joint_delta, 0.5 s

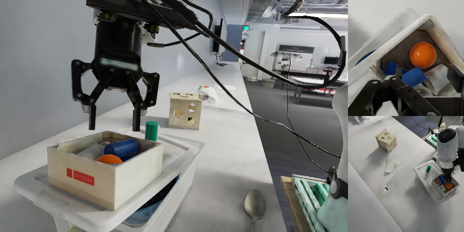R joints 22 9 1 -104 22 112 63, 529 311 213, -15 35 -93, 76 64 12, 67. Camera 354 611 341, 24 -93 -29, -96 -27 7

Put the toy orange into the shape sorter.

R509507497503496506522501
